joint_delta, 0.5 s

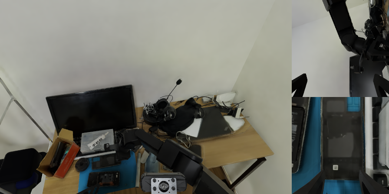R joints -46 -10 61 -49 -28 50 53, 401 190 34, -8 45 -89, 99 17 -1, 48. L joints -35 -31 0 93 -63 55 40, 210 257 143, 67 -69 27, 38 2 -92, 94. Camera -24 31 946, 69 0 -72, -1 -100 -1

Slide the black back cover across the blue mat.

R487495548532503485447501 L500500500500500500500499
